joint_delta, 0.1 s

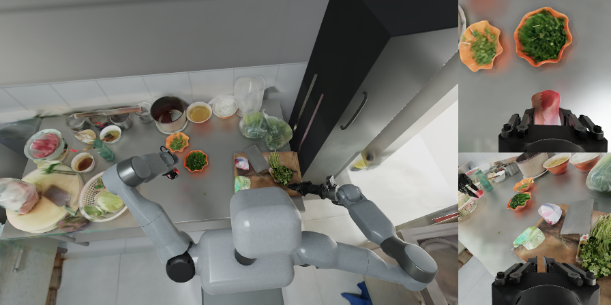R joints 22 -19 -80 113 75 -18 -43, 350 -292 210, 42 71 -57, 62 -68 -39, 14. L joints 108 66 -31 -100 -97 17 9, 505 342 172, 28 4 -96, -79 -56 -26, 40. Camera -88 39 1430, 48 -2 -87, -9 -100 -2

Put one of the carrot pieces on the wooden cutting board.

R500500500500500500500501 L505522476480523490495490
